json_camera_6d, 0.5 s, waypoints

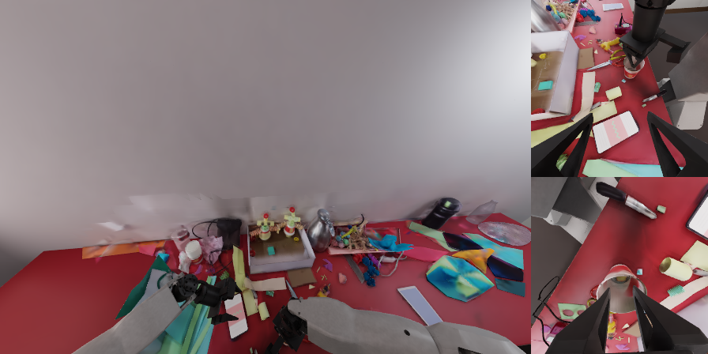R 82 594 563, -2 85 53, -72 -38 58, 34. L -108 481 563, 75 57 35, -2 55 -84, 80. Base. Camera 894, 0 -84 -55
{"right": {"position": [0.082, 0.594, 0.563], "rotation": [-0.695, 0.366, -0.618, -0.718, -0.378, 0.584], "gripper": 0.034}, "left": {"position": [-0.108, 0.481, 0.563], "rotation": [0.665, -0.617, -0.421, -0.022, 0.547, -0.837], "gripper": 0.080}, "base": [0.000, 0.000, 0.000]}

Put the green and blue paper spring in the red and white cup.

{"right": {"position": [0.110, 0.542, 0.550], "rotation": [-0.714, 0.300, -0.632, -0.695, -0.411, 0.590], "gripper": 0.034}, "left": {"position": [-0.070, 0.494, 0.607], "rotation": [0.808, -0.446, -0.385, -0.085, 0.558, -0.826], "gripper": 0.062}, "base": [0.000, 0.000, 0.002]}
